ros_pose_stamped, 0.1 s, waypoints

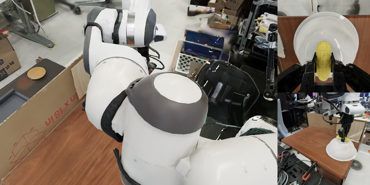R 560 -193 85, 0 -1 -100, -100 -3 0, 27. Camera 151 407 790, 38 -56 -73, -83 -56 0
pose: {position: {x: 0.5604, y: -0.1925, z: 0.0849}, orientation: {x: 0.716, y: -0.698, z: 0.002, w: 0.003}}
gripper: {position: 0.0271}

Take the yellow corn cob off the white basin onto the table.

pose: {position: {x: 0.5589, y: -0.1814, z: 0.0949}, orientation: {x: 0.714, y: -0.700, z: 0.001, w: 0.004}}
gripper: {position: 0.0000}
